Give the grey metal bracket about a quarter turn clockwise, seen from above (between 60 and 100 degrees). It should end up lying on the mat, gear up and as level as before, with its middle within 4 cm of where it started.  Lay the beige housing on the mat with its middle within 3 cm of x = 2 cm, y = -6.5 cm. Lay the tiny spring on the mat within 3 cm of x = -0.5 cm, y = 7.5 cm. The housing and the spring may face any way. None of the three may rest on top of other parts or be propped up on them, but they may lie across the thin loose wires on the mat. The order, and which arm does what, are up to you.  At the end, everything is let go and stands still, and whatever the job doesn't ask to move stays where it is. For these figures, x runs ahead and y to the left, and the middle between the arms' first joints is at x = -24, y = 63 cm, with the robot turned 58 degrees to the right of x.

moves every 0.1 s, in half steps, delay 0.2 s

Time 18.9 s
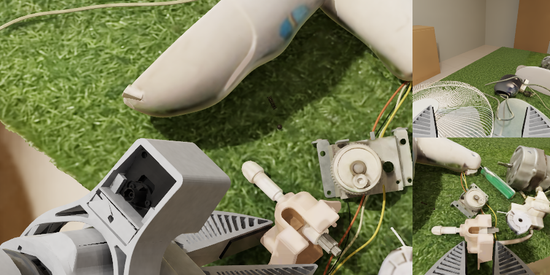C570 R513695301559575530565479427042e385618248 L422652411594534501501500400119e259604396

hold
hold
hold
hold
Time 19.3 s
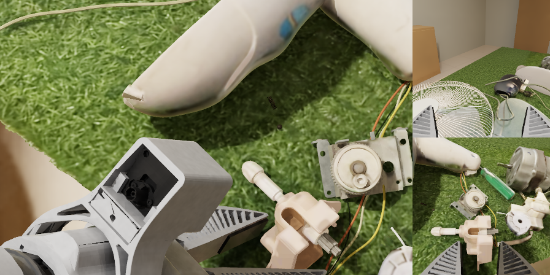C570 R513695301559575530565479427050e385618248 L422652411594534501501500400119e259604396

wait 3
R497478500
R493456498
R491438502504498499500
R488434504506494501500
R484462519512486503490
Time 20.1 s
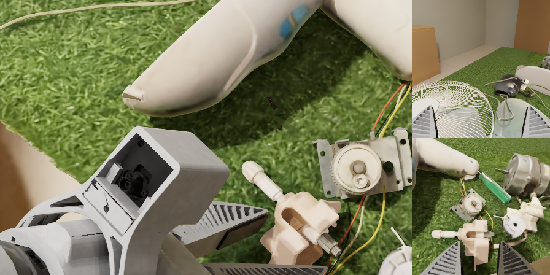C570 R513689301559575530565478427050e385617247 L422652411594534501501500400119e259604396

R486486535518480504490
R489506538520476503486
R490510540522474503492
R491512544522474503488
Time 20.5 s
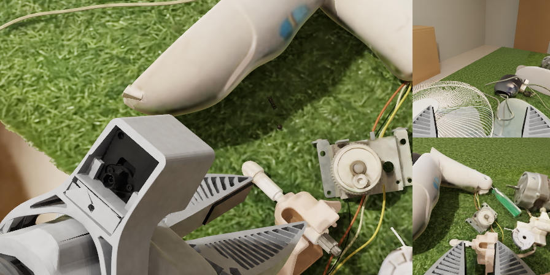C570 R509684306553573543573486433036e385614244 L422652411594534501501500400119e259604396

R492512546522474503491
R497516550520480500492
R504520549518488497500
R505526546515492496500
